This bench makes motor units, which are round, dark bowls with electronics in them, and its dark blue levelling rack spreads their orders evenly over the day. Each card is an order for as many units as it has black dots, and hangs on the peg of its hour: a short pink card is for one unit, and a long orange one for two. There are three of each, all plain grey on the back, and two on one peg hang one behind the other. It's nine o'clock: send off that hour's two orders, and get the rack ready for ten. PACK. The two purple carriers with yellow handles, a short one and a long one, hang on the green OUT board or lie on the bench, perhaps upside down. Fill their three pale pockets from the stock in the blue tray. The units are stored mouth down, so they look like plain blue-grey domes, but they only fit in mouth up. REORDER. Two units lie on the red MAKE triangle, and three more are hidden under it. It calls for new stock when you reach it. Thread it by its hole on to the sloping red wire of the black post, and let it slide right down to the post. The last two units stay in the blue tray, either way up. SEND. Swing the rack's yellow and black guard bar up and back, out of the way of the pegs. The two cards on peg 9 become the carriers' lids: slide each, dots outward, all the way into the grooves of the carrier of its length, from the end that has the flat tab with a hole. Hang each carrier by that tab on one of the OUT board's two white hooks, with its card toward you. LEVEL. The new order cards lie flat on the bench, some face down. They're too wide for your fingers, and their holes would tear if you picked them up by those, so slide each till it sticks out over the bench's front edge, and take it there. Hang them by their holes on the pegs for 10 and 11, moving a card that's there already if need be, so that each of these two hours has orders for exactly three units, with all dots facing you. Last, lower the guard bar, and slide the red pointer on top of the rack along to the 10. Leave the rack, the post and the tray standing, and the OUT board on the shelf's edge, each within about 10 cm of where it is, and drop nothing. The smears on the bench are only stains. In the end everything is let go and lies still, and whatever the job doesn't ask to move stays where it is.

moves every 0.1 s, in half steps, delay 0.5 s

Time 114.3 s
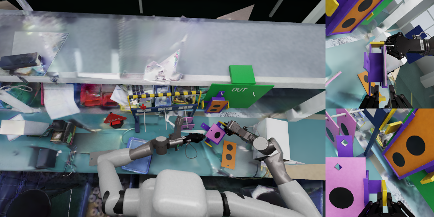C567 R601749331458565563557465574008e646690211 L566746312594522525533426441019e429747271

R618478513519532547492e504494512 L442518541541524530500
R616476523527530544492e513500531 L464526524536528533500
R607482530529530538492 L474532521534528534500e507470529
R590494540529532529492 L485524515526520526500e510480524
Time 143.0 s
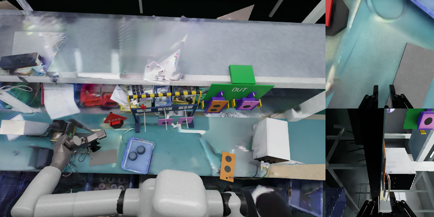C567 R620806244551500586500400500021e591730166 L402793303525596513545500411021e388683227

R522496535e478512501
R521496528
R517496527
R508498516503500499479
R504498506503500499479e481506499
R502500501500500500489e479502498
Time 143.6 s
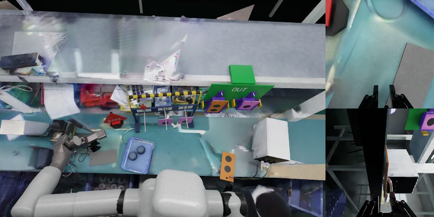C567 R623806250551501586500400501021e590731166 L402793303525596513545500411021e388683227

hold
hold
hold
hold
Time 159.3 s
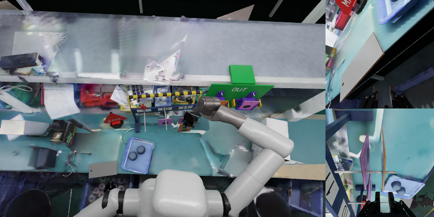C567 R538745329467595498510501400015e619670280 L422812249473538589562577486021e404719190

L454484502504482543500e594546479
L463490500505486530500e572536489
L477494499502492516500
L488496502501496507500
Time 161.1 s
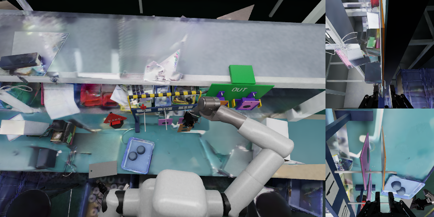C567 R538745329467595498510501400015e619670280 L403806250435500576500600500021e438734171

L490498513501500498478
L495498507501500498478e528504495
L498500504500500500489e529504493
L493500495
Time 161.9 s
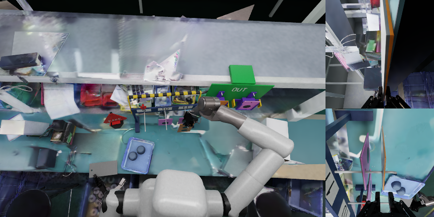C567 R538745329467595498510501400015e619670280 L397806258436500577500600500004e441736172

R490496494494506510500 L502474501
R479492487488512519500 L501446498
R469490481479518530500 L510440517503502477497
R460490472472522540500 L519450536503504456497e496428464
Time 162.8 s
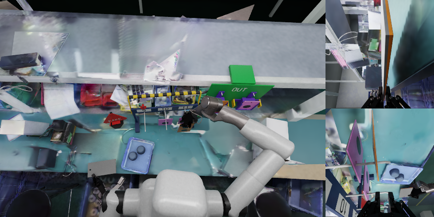C567 R533742326451587491501491400015e622675279 L397798261436507576511599500004e441728167

R447512456467520543500 L549466553520514448497
R445514455468520545500 L555470549520518448497e493482497
R443514454468520545500 L560472547522520448497e496490498
R444514457466520544500 L560470538523522451497
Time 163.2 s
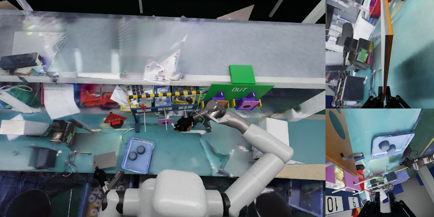C567 R523741319425564483493467406015e629687276 L405791271447528580552585505004e438717163

R445512460467520543500 L565472536523526451497
R452510465466518540500 L566472530520526452497
R456510464464514539500e484578491 L567472526518528451497e478504512
R470510474471510529500e484564491 L568468520516528451497e478504512
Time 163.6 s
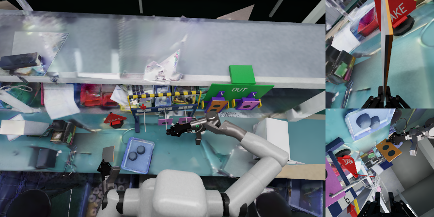C567 R511741312406532485495445416015e632699273 L416786282469533589583556507004e433711163

R479508483476508520500 L561462519515526450497
R490502494489504511500 L564458518513526449497
R496504494 L567456517511526448497e457506530
L567456515509526447497e467512527
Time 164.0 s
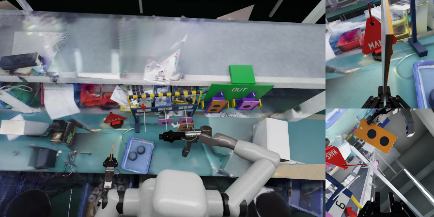C567 R500741306400499496504428431015e631711272 L430780289498525597598521497004e427710166

L563452516510524446497
L563450516508522445497
L567450515508522445497
L572448515508524445497e492546525
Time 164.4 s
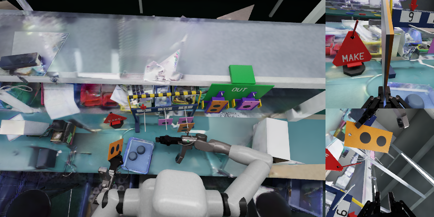C567 R497742303401487501510421440015e629719271 L443772293522511597596483479004e420710170

L572448515508524445497e504556521
L571444517511522444497
L574446516511522444497
L573448518511520448497
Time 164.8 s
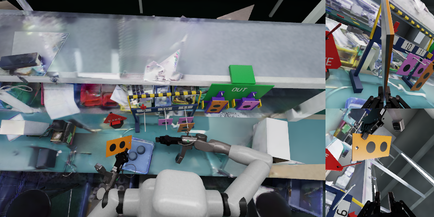C567 R497742303401487501510421440015e629720271 L456762296538492592578449463004e413714177

L571450517509520452497
L553462514508516464497
L536474508506510474497
L516488504504504486497
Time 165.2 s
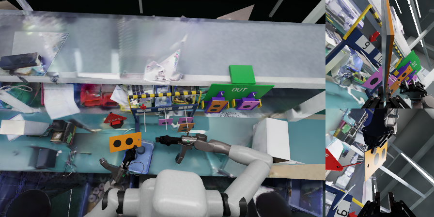C567 R497742303401486501510421440015e629720271 L471752299546470584544426449004e413725182

L506494502
hold
hold
hold
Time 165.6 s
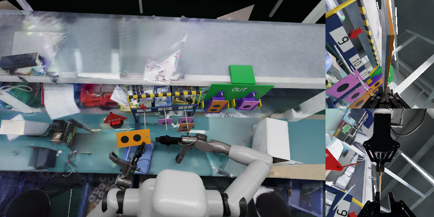C567 R497742303401486501510421440015e629720271 L483743301544452576514420441004e417737187

R484498502
R468498504
R462494502
R466496499
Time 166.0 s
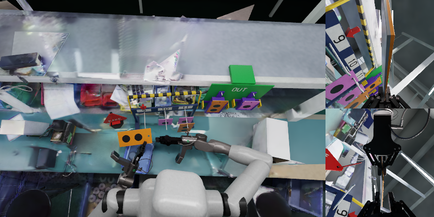C567 R497742303401486501510421440015e628720271 L484742302543449575510420440004e419740188

R470496498
R474496500
R484496502499500502484
R495498502499500502484
R500500500498502499493
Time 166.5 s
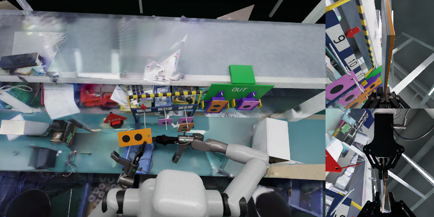C567 R491742303401487501510421440015e625721274 L484742302543449575510420440004e419740188

hold
hold
hold
hold
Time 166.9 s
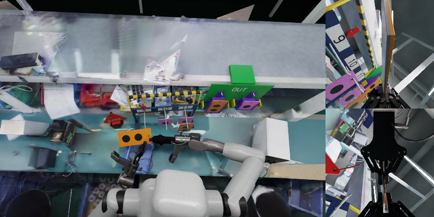C567 R487741303401486501511421440005e623722276 L484742302543449575510420440004e419740188

L500500500500500500517
L500502500500500500517
L487514479500500500513
L477528458
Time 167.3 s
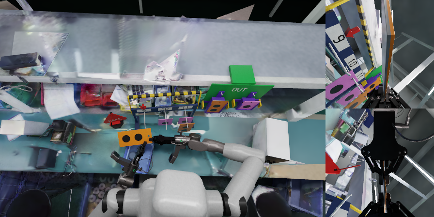C567 R487741303401486502510420440004e623722276 L484742302543449575510420440004e419740188

R516492494506494496497 L448550469490500509500
R531482487512490492497 L425560488482502516500
R556466485520482483496 L414554518479504524500
R574452475527470477496 L407554546473502528500
R574468499531468467497 L434530538483504521500e464460513
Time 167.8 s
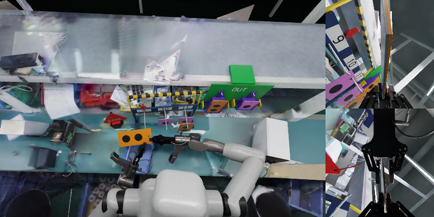C567 R487741303401486502510420440004e624722276 L483743299543448574509421439019e418738187

R566482513530466465497 L457520525487502514500e482476506
R551494524531470463497e491452520 L478512512492500508500
R541504530530472460497e479456530 L493502501
R529508525530474459497
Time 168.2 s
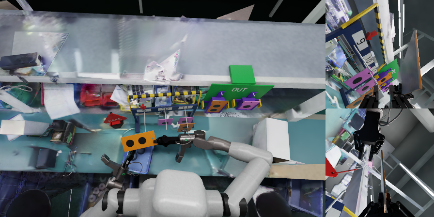C567 R495738299401496489510425435004e628715274 L468754300548463579517415450020e411729187

R521514526534480456497
R516516520536484456497
R515518517536488455497
R512520514536490455497
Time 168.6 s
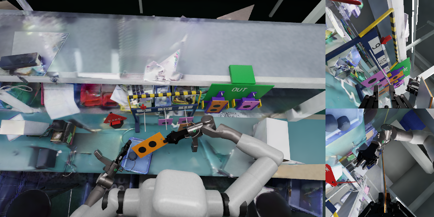C567 R508737299409526467509436423004e630702275 L460757304552473581524413456020e406724189

R508522512538490455497
R509526519538488457497
R511528524538484457497
R515530532537480459497
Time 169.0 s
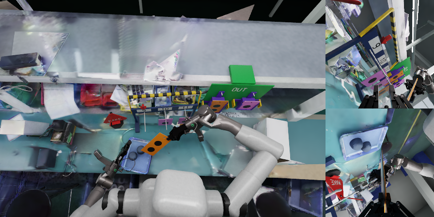C567 R513741304428561466502454411004e624692281 L460757304552474581524413456020e406723189

R515530537533478462497
R515524532524484473497
R510518524517488481497e459450500
R505508513508494490497e473462497
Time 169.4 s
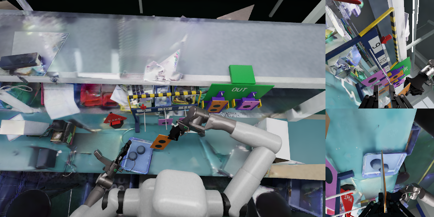C567 R516747307454587482498478402004e616681286 L460757304552474581524413456020e406723189

R504500510506498496497
R501498507
hold
hold
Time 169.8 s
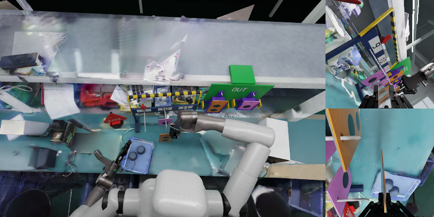C567 R519753313476597496509498400004e606672289 L460757304552474581524413456020e406723189

hold
hold
hold
R499498513499500497497
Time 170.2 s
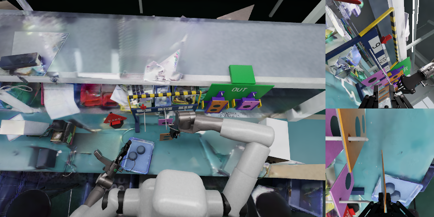C567 R519754315479598498510501401004e603668289 L460757304552474581524413456020e406723189

R496496524
R494496530
R495498526
R496500524e480484500
R497502523e478482500
R501502524
R499504523
R497506523
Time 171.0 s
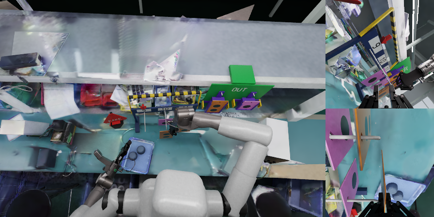C567 R518753319480598498510500401004e600667290 L460757304552474581524413456020e406723189

R498506521
R500506511
R500504504
hold
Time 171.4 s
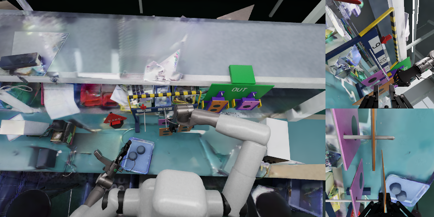C567 R518753323480598498510500401004e597665290 L460757304552474581524413456020e406723189

hold
hold
hold
hold
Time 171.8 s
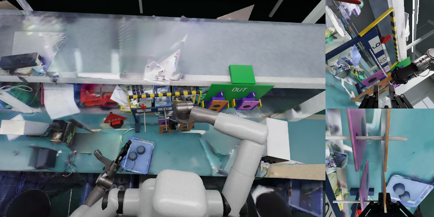C567 R518754327480598498510501401004e595665291 L460757304552474581524413456020e406723189

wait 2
R500500500501502498514
R500498500501502498513
R504472500500500500510
R509446499
R503434508500518511500
R495436513497534523500
R489450511491542531500
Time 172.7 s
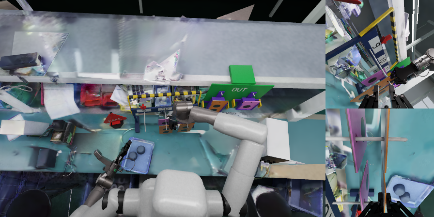C567 R518755327481598498510500400010e595665291 L460757304552474581524413456020e406723189

R486464512487544536500
R489476511482544538500e559540488
R491482511480542537500e553536483
R497486518476540536511
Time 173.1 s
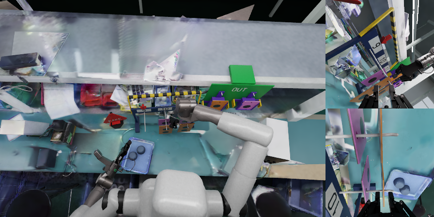C567 R518745327476597499502499400015e599663288 L460757304552474581524413456020e406723189

R497488518474538537511
R498490521472540536509
R496492520469538537500
R495492517467536536500
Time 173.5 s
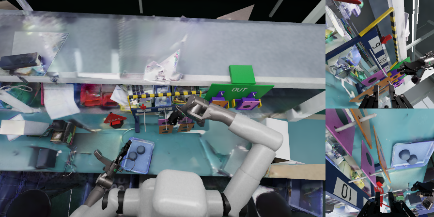C567 R515737330451587501472486405015e611671286 L460757304552474581524413456020e406723189

R495494517466536535500e527532483
R491488516466536534500
R490490513465534531500
R482482512465534531500
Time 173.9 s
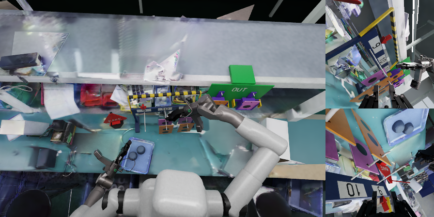C567 R513733334430571503455459421027e620679283 L460757304552474581524413456020e406723189

R478478510463536530500
R475472509462536528500
R475470513461534525500e506526496
R478470517459534524500e503526499
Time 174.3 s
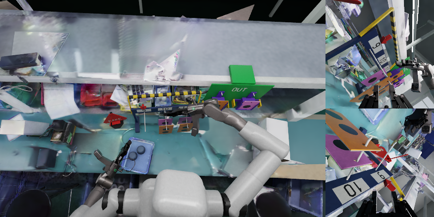C567 R510730339415551510452430447028e625686280 L460757304552474581524413456020e406723189

R482472523458534523500
R487476525458532522500
R488476528459532520500
R490482528457532519500
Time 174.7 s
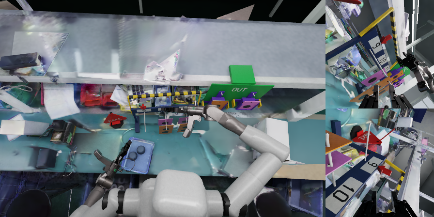C567 R506724343410536523460410482028e628689278 L460757304552474581524413456020e406723189

R490482528460532518500e488516512
R491486520469524511500e488516512
R489488511478514510500
R492494503489506506500
